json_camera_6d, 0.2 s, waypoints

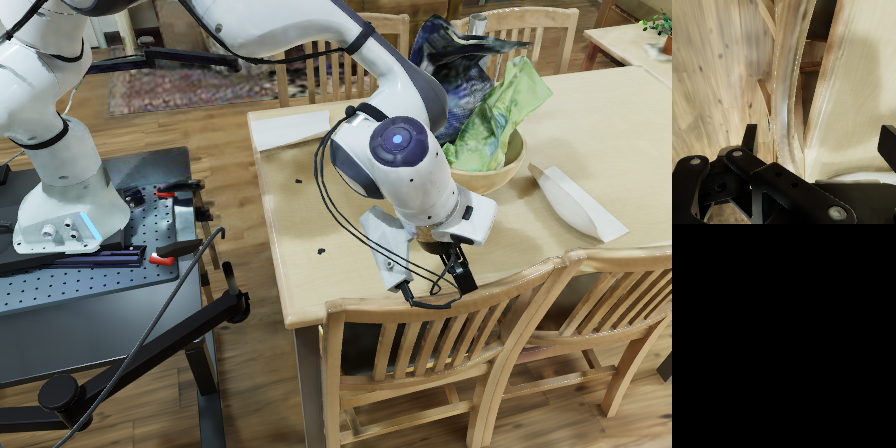R 202 70 867, 38 48 79, -26 -76 59, 89. Camera 835, 0 -71 -71
{"arm": {"position": [0.202, 0.070, 0.867], "rotation": [-0.888, 0.431, 0.163, -0.262, -0.763, 0.591], "gripper": 0.089}}

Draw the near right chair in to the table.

{"done": true}
